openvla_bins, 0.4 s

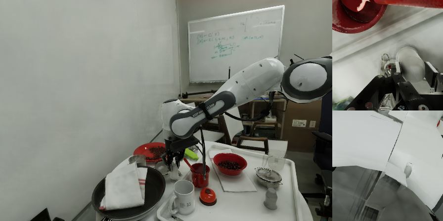R 39 284 801, 6 96 26, -85 18 -49, 36. Camera 546, -6 -97 -25

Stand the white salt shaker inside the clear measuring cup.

139 65 113 128 128 129 1
